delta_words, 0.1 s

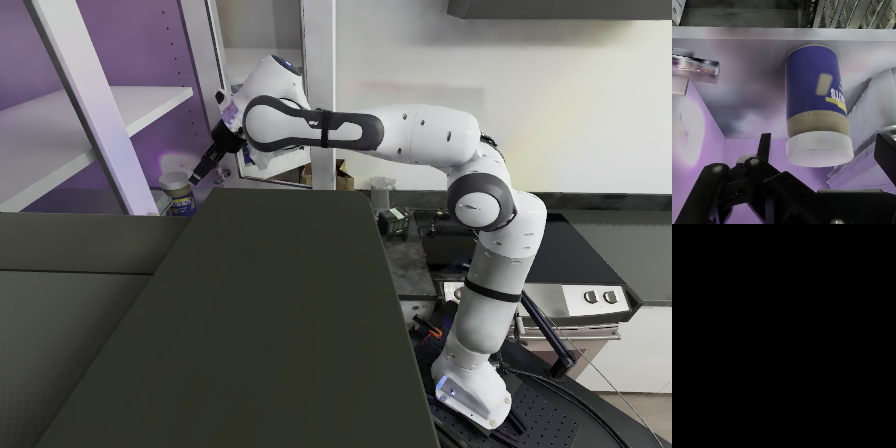R -338 374 718, -69 72 2, -3 0 -100, 81. Camera 989, 0 59 81, 100 0 0

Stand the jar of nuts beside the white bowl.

R right 1 up 3 near 5 tipright 1
